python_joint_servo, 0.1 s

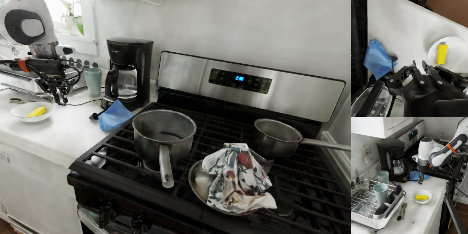R joints 15 4 1 -131 -6 142 -8, 526 145 88, 10 -2 -100, -48 88 -6, 28. Camera 134 -545 408, 80 38 -46, 47 -87 11
arm.servo_j([0.256, 0.076, 0.022, -2.294, -0.097, 2.472, -0.135])
arm.gripper.move(0.028)

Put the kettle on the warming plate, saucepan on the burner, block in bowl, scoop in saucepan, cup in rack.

arm.servo_j([0.221, 0.152, -0.006, -2.217, -0.103, 2.507, -0.200])
